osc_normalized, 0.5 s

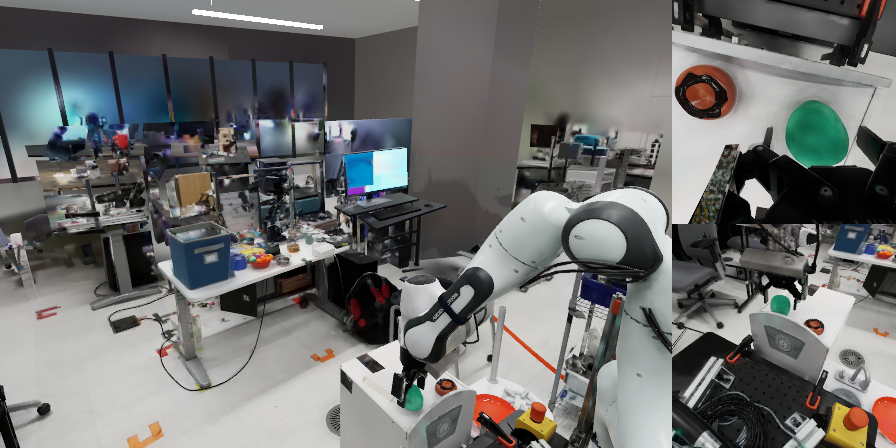R 444 82 29, 1 1 -100, -25 97 0, 88. Camera -160 690 781, 81 -50 -31, -53 -85 0

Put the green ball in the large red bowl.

[-0.001, -0.001, 0.004, -0.004, 0.012, 0.006, 0.21]
